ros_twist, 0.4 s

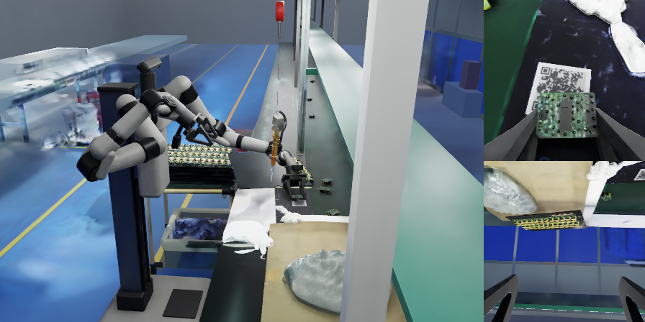R 280 -252 353, 78 -1 -62, 1 100 -1, 89. L 584 45 19, 16 -75 -64, -98 -21 1, 47. Camera 540 -1687 804, -10 93 -34, 99 11 0

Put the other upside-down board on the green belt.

right_twist: {linear: {x: 0.000, y: 0.000, z: 0.000}, angular: {x: 0.00, y: 0.00, z: 0.00}}
right_gripper: {position: 0.089}
left_twist: {linear: {x: 0.000, y: 0.002, z: 0.024}, angular: {x: 0.00, y: -0.01, z: 0.01}}
left_gripper: {position: 0.041}
